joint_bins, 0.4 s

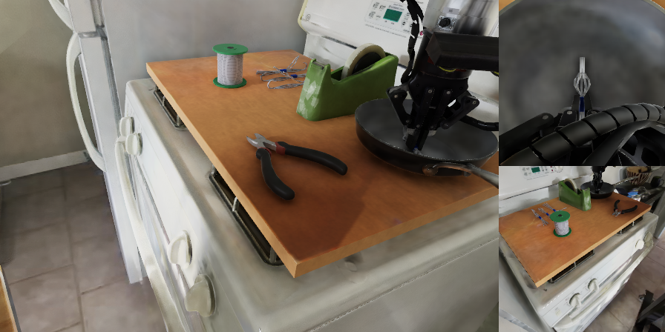R joints -9 34 -8 -78 4 112 -63, 692 -184 80, 0 0 -100, 71 -70 0, 8. Camera 175 -368 336, 55 62 -56, 77 -64 5

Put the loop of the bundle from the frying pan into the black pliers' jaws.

133 120 122 133 130 116 161 0
